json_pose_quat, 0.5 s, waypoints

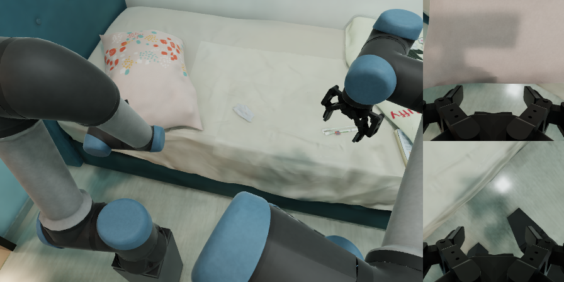R 323 -250 312, -2 -1 -100, -68 -74 2, 85. L 369 438 28, 19 9 -98, 45 -89 1, 85. Camera -194 1 864, 59 11 -80, 19 -98 0
{"right": {"position": [0.323, -0.250, 0.312], "rotation": [0.009, 0.932, -0.363, -0.007], "gripper": 0.085}, "left": {"position": [0.369, 0.438, 0.028], "rotation": [0.020, -0.968, -0.229, -0.104], "gripper": 0.085}}

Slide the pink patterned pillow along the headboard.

{"left": {"position": [0.382, 0.476, 0.028], "rotation": [0.016, -0.975, -0.195, -0.103]}}
